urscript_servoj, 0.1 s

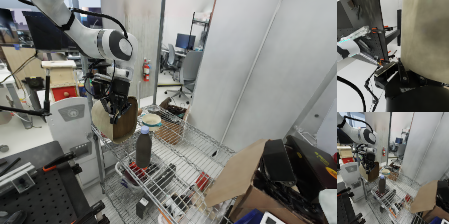R joints -1 26 18 -105 -19 100 114, 506 87 216, -38 -31 -87, 92 -2 -40, 11. Camera 310 -390 559, 64 60 -49, 73 -67 13
servoj([-0.0110, 0.4463, 0.3148, -1.8269, -0.3269, 1.7466, 1.9813])
rq_move(225)

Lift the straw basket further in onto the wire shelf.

servoj([-0.0108, 0.4167, 0.3151, -1.8444, -0.3201, 1.7461, 1.9664])
rq_move(255)
